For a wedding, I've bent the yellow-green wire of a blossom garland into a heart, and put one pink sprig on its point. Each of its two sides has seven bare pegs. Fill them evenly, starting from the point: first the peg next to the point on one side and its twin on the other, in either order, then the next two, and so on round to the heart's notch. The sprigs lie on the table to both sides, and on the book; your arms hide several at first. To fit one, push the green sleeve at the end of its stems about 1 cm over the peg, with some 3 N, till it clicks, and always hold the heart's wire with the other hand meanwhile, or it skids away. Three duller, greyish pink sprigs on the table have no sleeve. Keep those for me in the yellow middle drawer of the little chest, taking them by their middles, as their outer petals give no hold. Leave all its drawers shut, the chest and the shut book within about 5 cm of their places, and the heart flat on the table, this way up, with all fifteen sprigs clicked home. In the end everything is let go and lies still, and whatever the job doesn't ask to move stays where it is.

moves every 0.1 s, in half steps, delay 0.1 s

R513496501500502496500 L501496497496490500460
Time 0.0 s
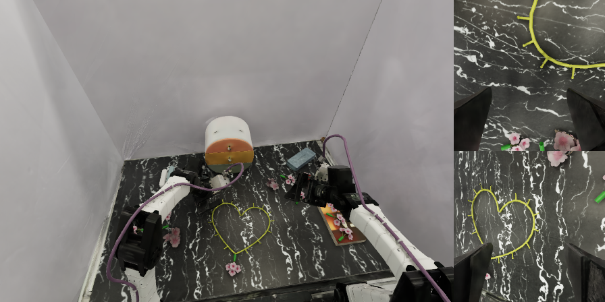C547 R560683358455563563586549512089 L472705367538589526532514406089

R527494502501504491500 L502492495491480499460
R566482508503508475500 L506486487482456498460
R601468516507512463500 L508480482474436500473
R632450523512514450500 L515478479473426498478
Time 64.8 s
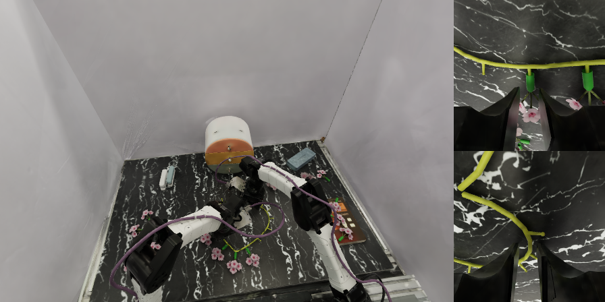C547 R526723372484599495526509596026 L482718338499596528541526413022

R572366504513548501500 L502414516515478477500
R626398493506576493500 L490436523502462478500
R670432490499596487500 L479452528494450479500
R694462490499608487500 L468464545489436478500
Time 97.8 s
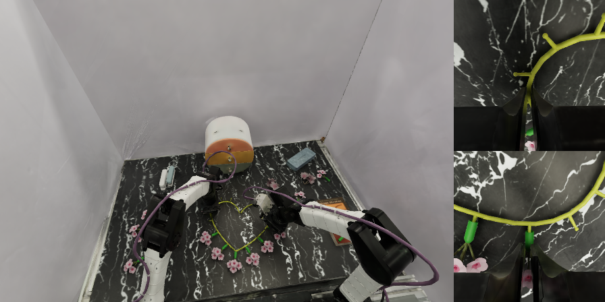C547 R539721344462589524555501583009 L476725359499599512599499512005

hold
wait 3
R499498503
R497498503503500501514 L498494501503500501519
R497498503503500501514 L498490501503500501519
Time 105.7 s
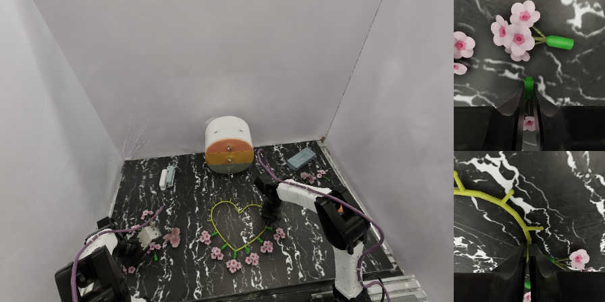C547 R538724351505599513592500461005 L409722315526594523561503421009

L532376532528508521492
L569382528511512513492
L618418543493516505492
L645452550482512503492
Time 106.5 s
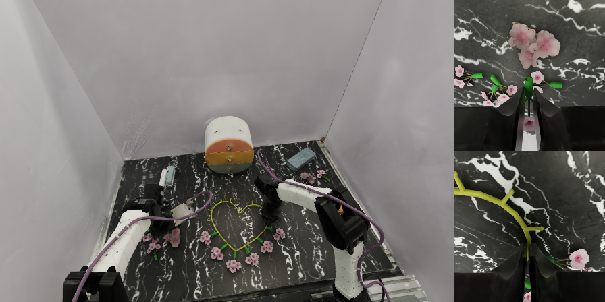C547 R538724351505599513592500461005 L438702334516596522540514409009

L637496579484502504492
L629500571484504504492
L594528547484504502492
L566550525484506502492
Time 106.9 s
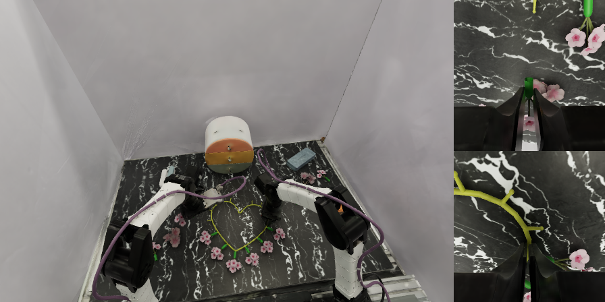C547 R538724351505599513592500461005 L460703349513598513534508406009

L530568501486504501492
L517568500491504499492
L514558503
L516554502502502495492
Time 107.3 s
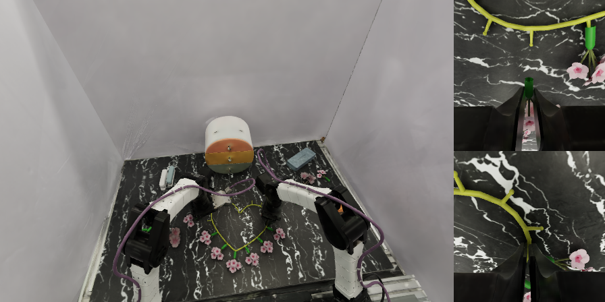C547 R538724351505599513592500461005 L465714351510599504532501405009

L516542502502502493492
L519532503503502492492
L521520505504504490492
L522516500503502490492
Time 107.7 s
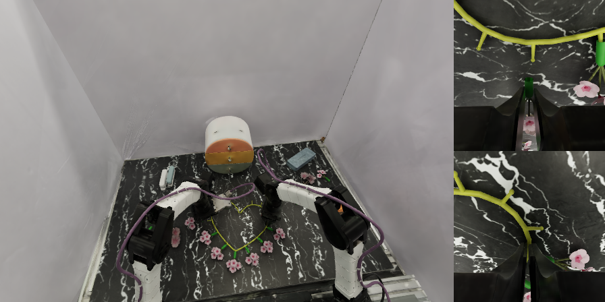C547 R538724351505599513592500461005 L465720351510599505532501405009

L521512498503504490492
L520508496501504491492
L519506493499504492492
L519504493499504492492
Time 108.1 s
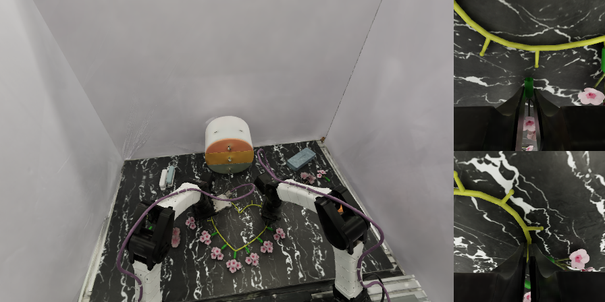C547 R538724351505599513592500461005 L465722352511599506532503405009

L518504491499502492492
L518504491499502492492
L516502491497502493492
L511498496
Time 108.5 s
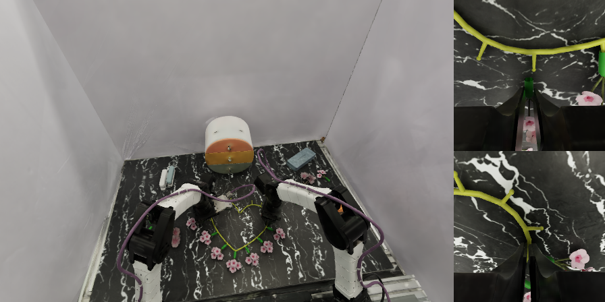C547 R538724351505599513592500461005 L466722352512599506531502405009

L506496500
L503496501
L501496502
L499496503
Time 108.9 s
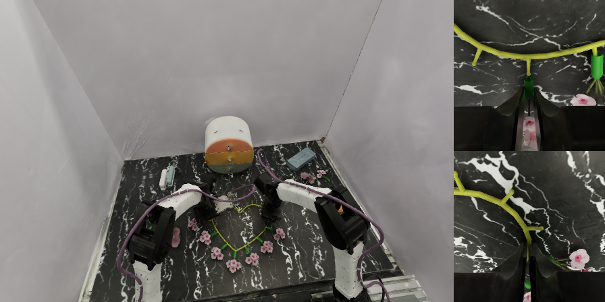C547 R538724351505599513592500461005 L468723351514599505531500405009

L499496503
L499496503
L499496503
L499496503
L499496503
L499496503
hold
L509496505502500495492
L519496510504500490492
L523496510504498488492
L526496511505498485492
L526496511505498485492
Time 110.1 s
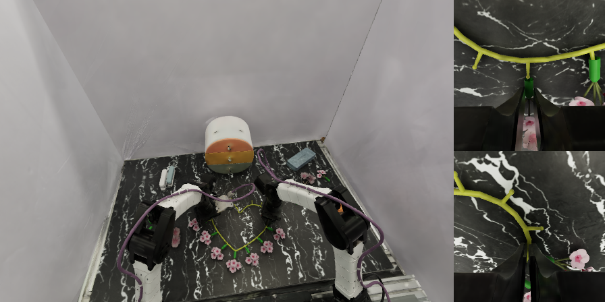C547 R538724351505599513592500461005 L469723351517598505532499405009

L526496511505500485492
L529494512504500483492
L534494515505500481492
R481514490495496509497 L558484527512504470492
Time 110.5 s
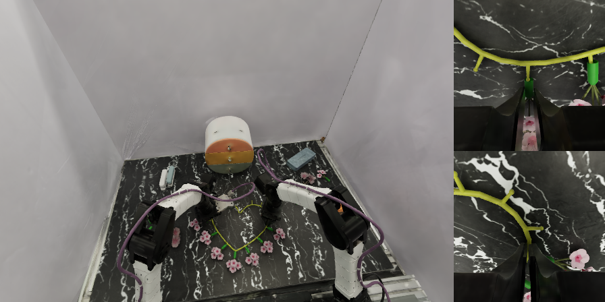C547 R538724351505599513592500461005 L470723352518598505533499406009

R462528481490492517497 L583474540518508458492
R436524480490488528497 L611462551524514445492
R409520478488482541497 L639452563529518432492
R402518476488480546497 L646446565530520430492
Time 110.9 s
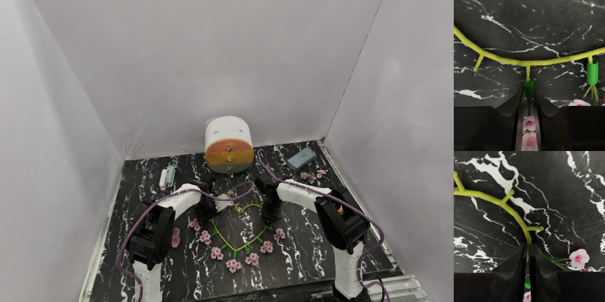C547 R538724351504599512592501461005 L470723352520598505534498406009

R396516477489480548497 L655442565531524427492
R396514477491480547497 L653444560530524430492
R397514479492480544497 L653444555528524431492
R419518480492484535497 L630454545524522441492
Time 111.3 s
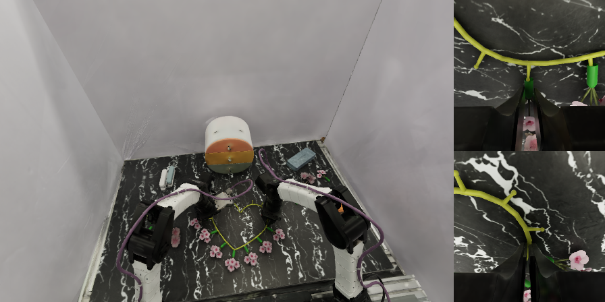C547 R538724351503599511592502461005 L470722354521597508535500406009

R440522483493488524497 L609464536519518451492
R455524484494490517497 L591470528517516461492
R468526485495492509497 L575476520512514470492
R480524487495494504497 L562480514509512475492
R491522488497496499497 L549484509508512482492
R496518491499496496497 L538488504505510485492
R502512495500498494497 L529492497503510490492
R503506497502498495497 L524494495502510493492
R502498499504498494497 L520496492500508494492
R502500499504498494497 L521496494500508494492
R502500499504498494497 L521496494500508494492
R502500499504498494497 L521496494500508494492
R502500499504498494497 L522496496500508494492
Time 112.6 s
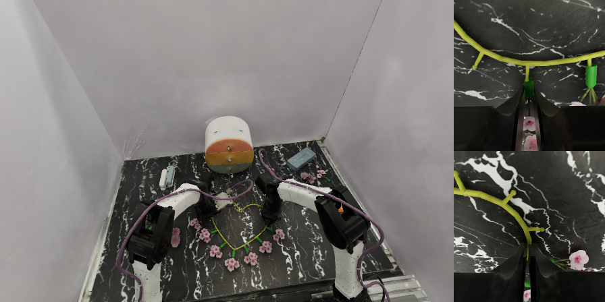C547 R538724351503599511592502460005 L470722353521597507535499406009

R502500499504496494497 L520496496500508494492
R502498499503496497497 L514496499502508495492
L507496502503506497492
L503496503
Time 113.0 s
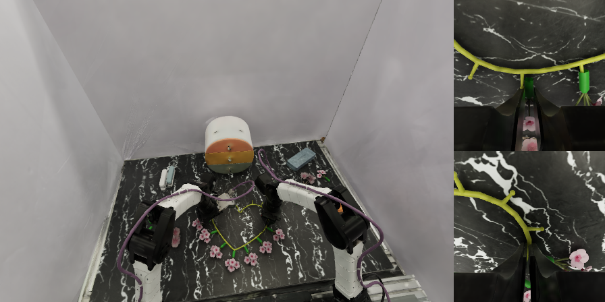C547 R538724351504599511592501460005 L472722352523597506533498405009

L503498503
L503498503
L503496503
L503498503
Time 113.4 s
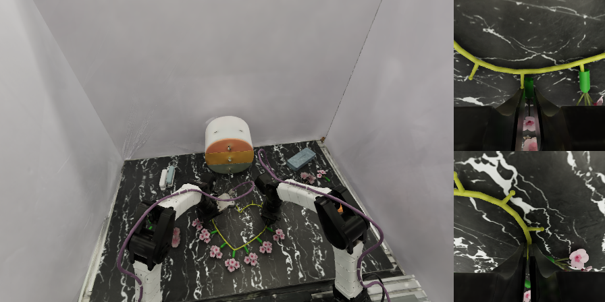C547 R538724351504599511592501460004 L472722352523597506531498405009

L503498503
L503498503
L503498503
L503498503
L503498501
L490496497500500506492
L476494494499500513492
L467494492497500519492
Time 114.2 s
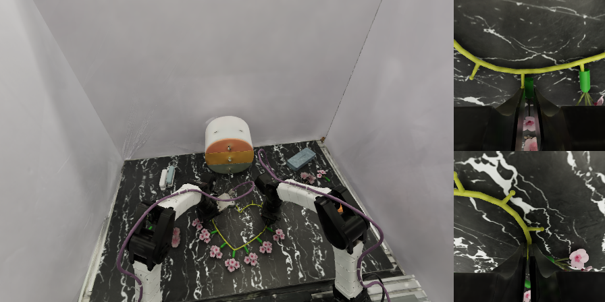C547 R538724351504599511592501460004 L472722353524597506531499405009

L459494488497498525492
L451492485496498527492
L448490484495496530492
L452490482494496528492
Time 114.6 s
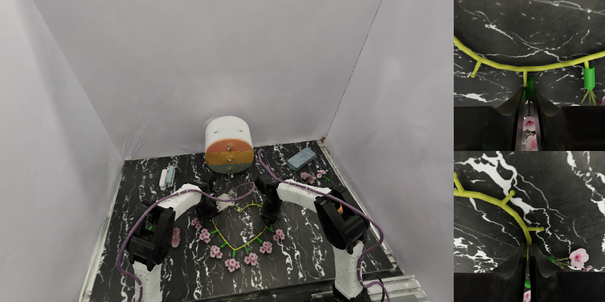C547 R538725351504599511592501460004 L471722353520598507530501405009

L455490484493496526492
L462490485494498522492
L465490488495498519492
L470490490496498517492
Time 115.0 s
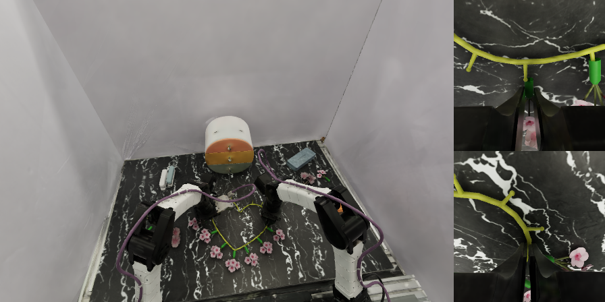C547 R538725351504599512592501460004 L468722352515599506530501405009

L470490490495498515492
L473490491495498515492
L473490491495496515492
L476492493497496514492
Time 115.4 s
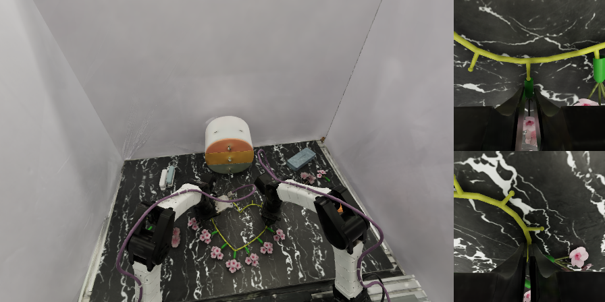C547 R538725351504599512592500461004 L468721351514599506530501405009

L480496493497498510492
L487498494498498505492
L494498496
hold
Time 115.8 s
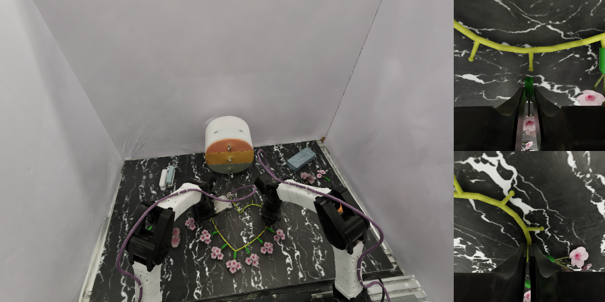C547 R538725351504599512592500461004 L465721351509600505530502405009

hold
R499498503
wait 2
R500494500502502499519
R501492497502502499519
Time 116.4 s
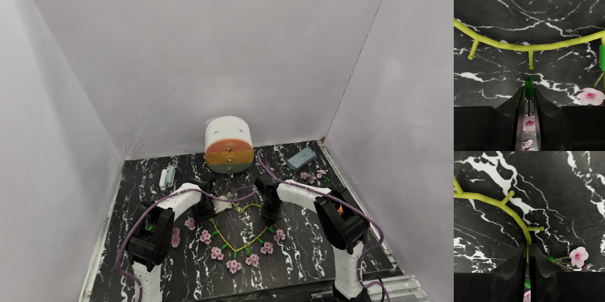C547 R538725351505599512592500461005 L465720351508600505530502405009

R502484499502502499516
R501476502
R497462510506502504500
R491448516510502509500
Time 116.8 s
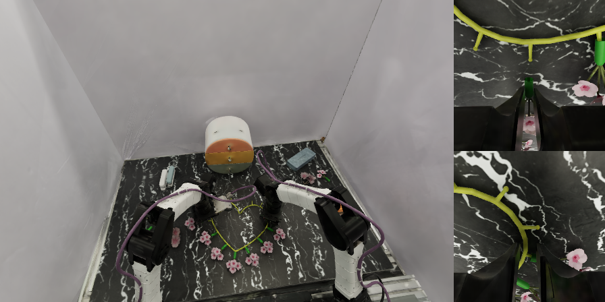C547 R539725349507599511592498462021 L465720351508600505530502405009

R485428523519502514500
R480412532524502518500
R481420529524504518500
R485438523519504514500
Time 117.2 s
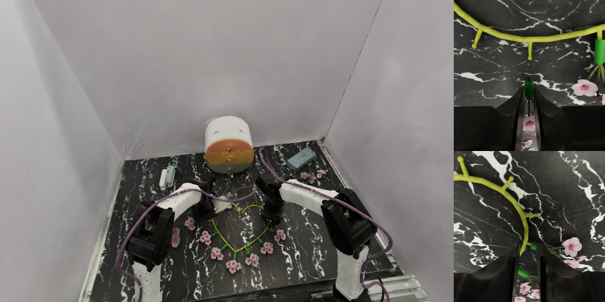C547 R539718349504599515593502462021 L465720350508600505530502405009

R492470512508504510500
R496494506502504506500
R496498506500504504500
R494496511500504504500
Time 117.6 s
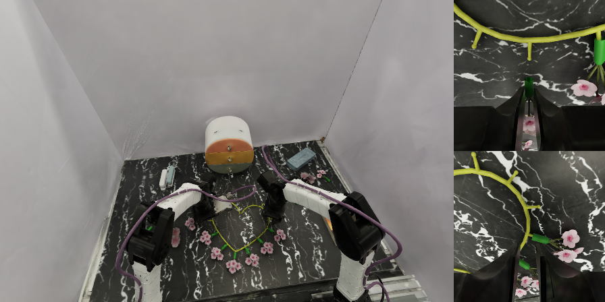C547 R539716349503599517593504462021 L465720350509600504530502405009

R490492517502504506500
R488492518502504506500
R488490520504504505500
R487490520505504507500
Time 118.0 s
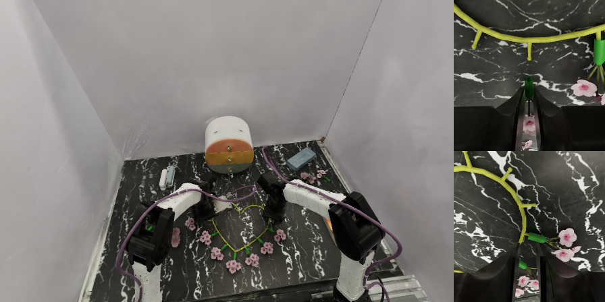C547 R540716348504599516593502462021 L465720350509600504530502405009

R487490520505504507500
R487490522505504507500
R487490522505504507500
R487490520505504507500
R488492518504504505500
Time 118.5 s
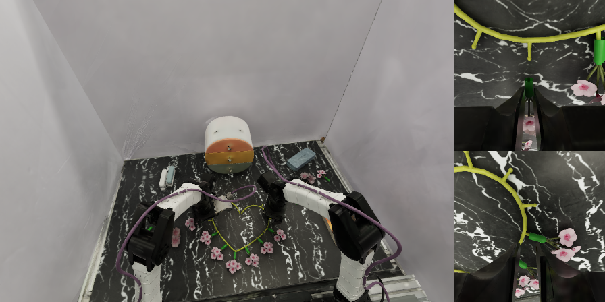C547 R539715349503599516593503462021 L465720350509600504530502405009

R489496511
R494500507
R497500503
R496500501
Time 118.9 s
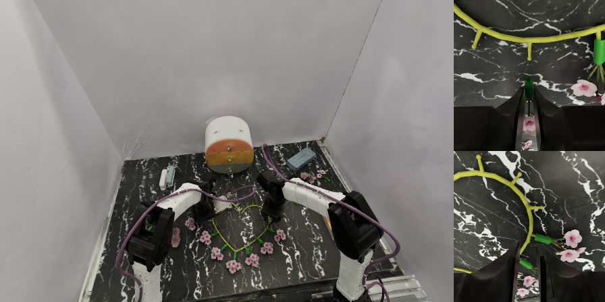C547 R538715350503598517592504462021 L465720350509600504530502405009

hold
hold
hold
hold
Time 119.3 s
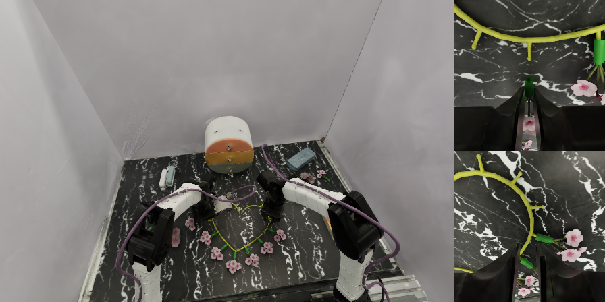C547 R538715350502599517592505461021 L465720350509600504530502405009

R500512500498502501500
R503524497496504500500
R503538497494504496500
R504548494491502495500
R506548493491500495500
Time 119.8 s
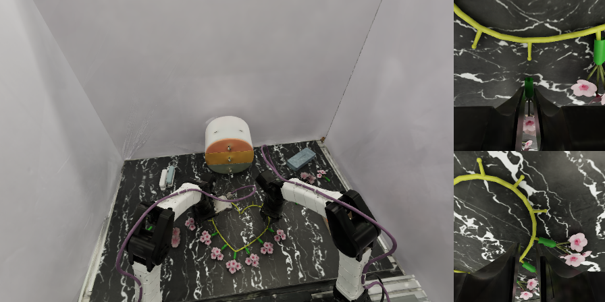C547 R537717351502599516591504460021 L465720350509600504530502405009

R508544493491500495500
R508532493494500496500
R508522493
R507514491
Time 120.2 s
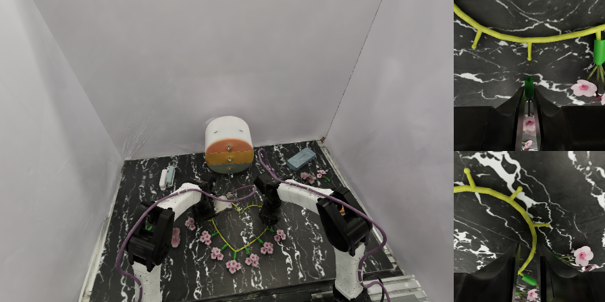C547 R537723351504599513591502460021 L465720350509600504530502405009

R509510490
R509510490
R511510489
R510510487
R510510487
R510510487497500497479
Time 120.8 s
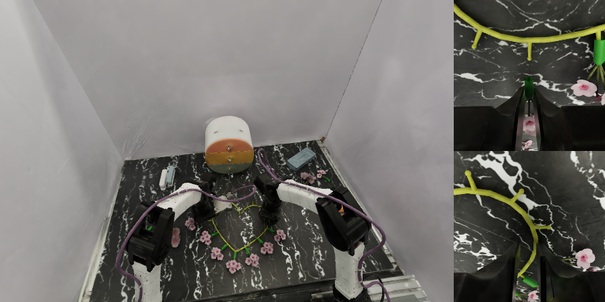C547 R537723351504599513591502460021 L465720350509600504530502405009

R507506491497500497479
R505502496499500498488
R504502499
R504502499
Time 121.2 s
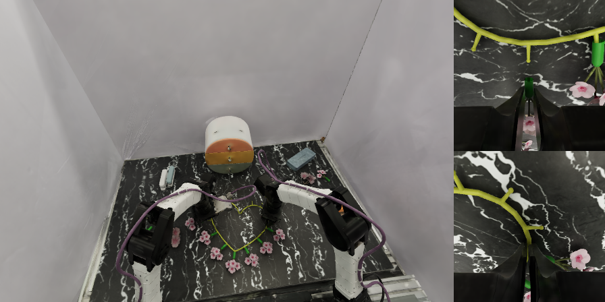C547 R538724350504599512591501460004 L465720350509600504530502405009

R504502499
R504502499
R504502499
hold
R504502499
R504502499
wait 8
L500488500
L500474500500502496492
L505470502500504496492
L514468507502504493492
L513492510502504495492
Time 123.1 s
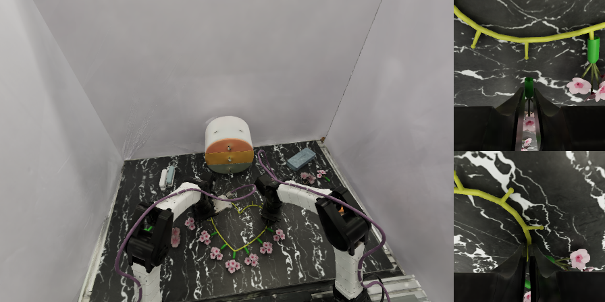C547 R538724350504599512591501460004 L466718350510599505530502405009

L512518508500504496492
L510528504499504496492
L510534503499504496492
L510538503498504494492
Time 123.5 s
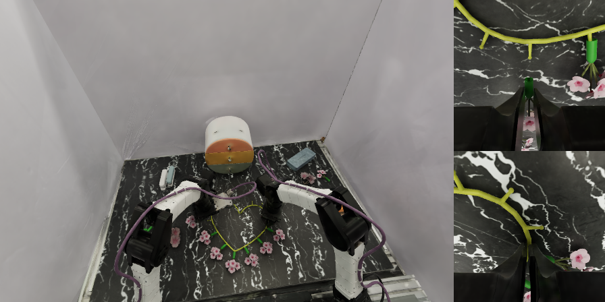C547 R538724350504599512591501460004 L467717352512599506530502405009

L509542501498504494492
L506538500497504497492
L506534500
L504530499
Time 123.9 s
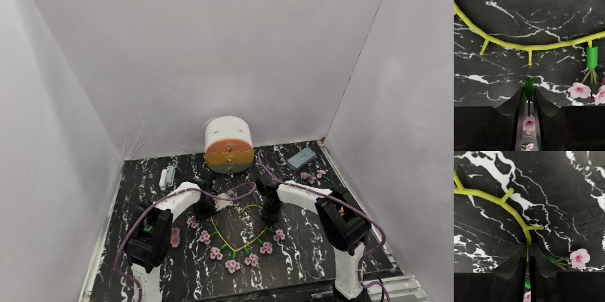C547 R538724350504599512591501460004 L468718352514599507530502405009

L504530499
L501532497
L501532497
L501530497
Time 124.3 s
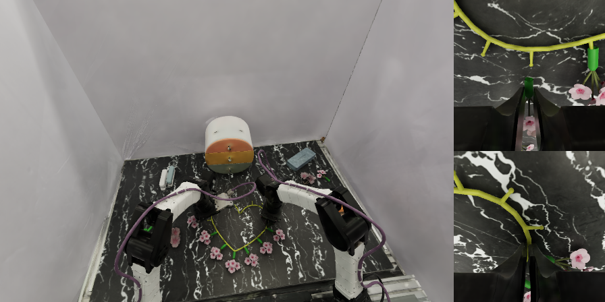C547 R538724350504599512591501460004 L468718352514599507530503405009

L500524496
L501512497
hold
hold
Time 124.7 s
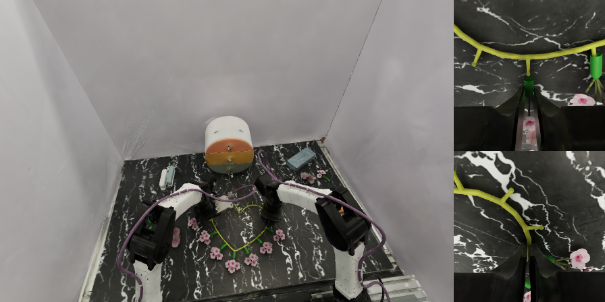C547 R538724350504599512591501460004 L468722352514599505529500404009

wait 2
L508498503502498495492
L516496509503498490492
L521496509504498488492
L520496507502498488492
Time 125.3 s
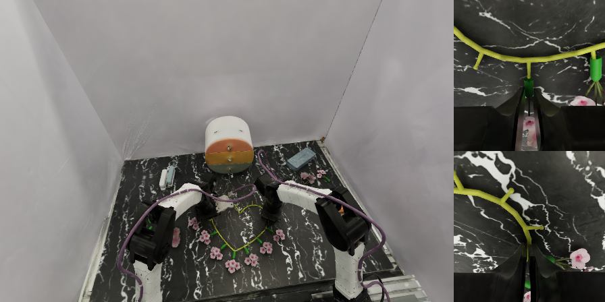C547 R538724350504599512591501460004 L469722352516599505528501404009

L520496507502496488492
L523496508501496487492
L529494508502496482492
L532494511503496480492
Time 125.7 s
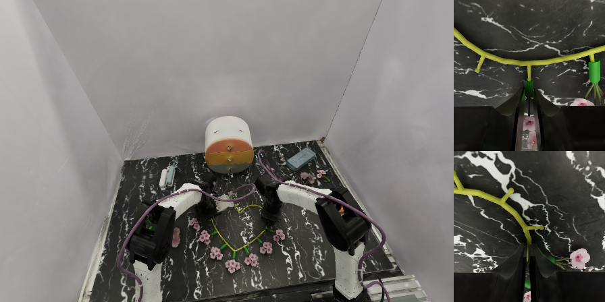C547 R538724350504599512591501460005 L469722352518598505528500404009

R483514490494496507497 L558484522510500470492
R463528482489492515497 L583474536514504460492
R437524482488488529497 L611464546520510447492
R414518483488484541497 L638454555525514434492
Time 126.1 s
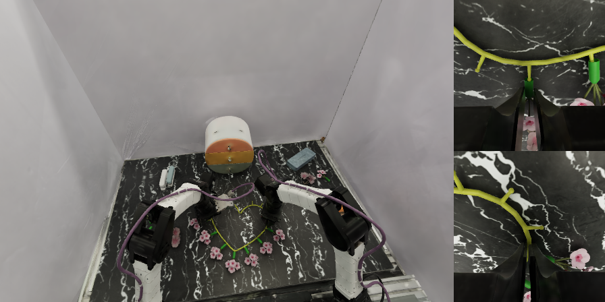C547 R538724350504599512591501459005 L470722352519598505529499404009

R405516484489482543497 L644450555527516431492
R396514483491480547497 L653446553527518431492
R396514483492478544497 L648446547524518435492
R396514483494478543497 L645448541522520435492
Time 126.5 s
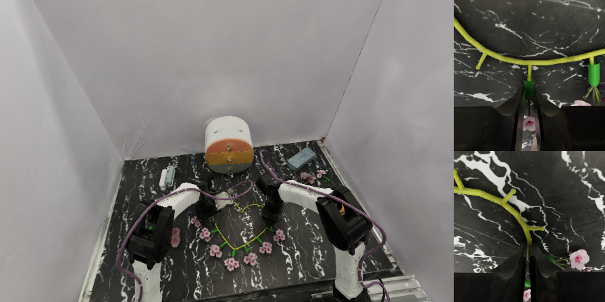C547 R538724350503599511591502458005 L470722355523597508530501405009

R417518486494482533497 L625456532517516446492
R438522486494486524497 L602466524513512456492
R452524487494488517497 L585472518509510464492
R467526487495492509497 L567478512507508474492
R478524489495494504497 L554482506505506479492
R489522489496494500497 L541486501503506486492
R495516493499496496497 L532490494500504489492
R500512496500496494497 L522494489498504494492
R501504497500498496497 L518496486497502497492
R500498500502498495497 L515498483495502498492
R500498500502498495497 L515498483
R500498500502498495497 L515498483
R500498500502498495497 L516498485
R500498500502498495497 L514498486
R500498500502496495497 L515498488
